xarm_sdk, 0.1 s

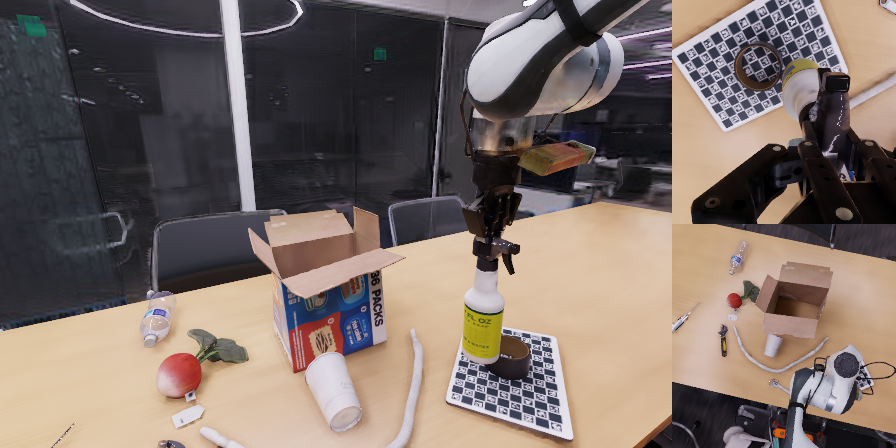R 454 -18 300, 1 -6 -100, -18 98 -6, 23. Camera 70 440 512, 88 -38 -30, -40 -92 -2
arm.set_servo_cartesian([454.3, -18.5, 300.2, -176.4, -0.2, -169.8])
arm.set_gripper_position(224)

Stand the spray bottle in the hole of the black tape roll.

arm.set_servo_cartesian([434.7, -54.0, 303.7, -176.4, 4.0, -171.2])
arm.set_gripper_position(0)
